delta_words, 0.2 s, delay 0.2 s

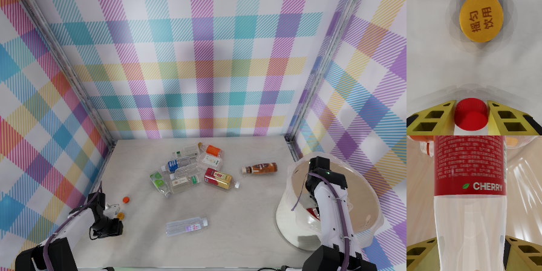R 441 692 287, 56 82 -4, 5 1 100, 55. L -419 866 263, 1 100 5, 99 -2 14, 29. Camera 888, -2 71 70, 100 3 0

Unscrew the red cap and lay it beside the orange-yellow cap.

R right 13 down 5 away 10 tipnear 1 ccw 1 tipright 5 open 22 L left 2 down 6 near 9 tipnear 3 cw 1 tipleft 1 open 31
